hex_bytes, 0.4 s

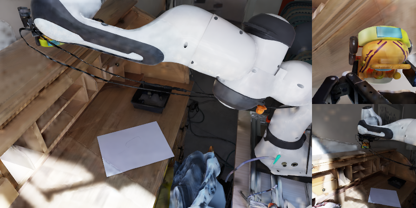R -314 293 693, -35 75 56, -87 -4 -49, 67. Camera 803, 0 65 76, 100 0 0

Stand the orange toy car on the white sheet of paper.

A0350263883E7FD840AE0
